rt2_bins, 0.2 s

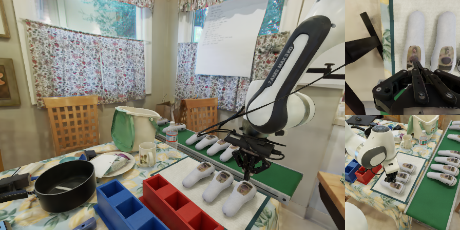R 411 -71 106, -1 0 -100, 94 -35 0, 0. Camera 456 521 471, 39 -88 -27, -91 -41 4

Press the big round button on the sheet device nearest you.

0 128 128 128 128 128 129 255
